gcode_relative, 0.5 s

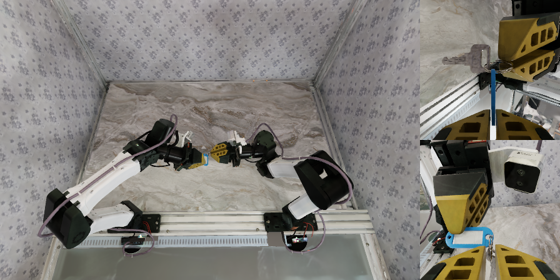R 204 -10 197, -8 100 2, 99 8 -10, 5. L 167 33 205, -3 -84 -53, 3 -54 84, 2. Camera -177 0 947, 51 0 -86, -1 -100 -1

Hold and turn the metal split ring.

T1 G91 G1 X-0.1 Y-0.8 Z4.8 A1.3 B-0.1 C0.7 S0.0
T2 G91 G1 X0.0 Y1.3 Z-2.7 A-15.2 B0.2 C-0.1 S0.0
